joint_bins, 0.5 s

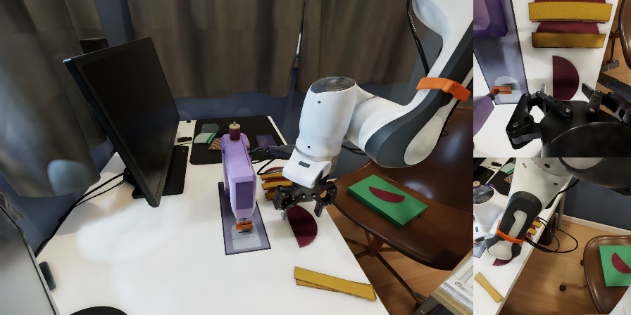R joints 14 30 28 -132 -39 157 -82, 346 373 23, 0 2 -100, -38 -92 -2, 89. Camera 98 691 460, 74 -39 -55, -48 -88 -2

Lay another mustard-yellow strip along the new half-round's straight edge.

140 111 129 119 150 125 186 255
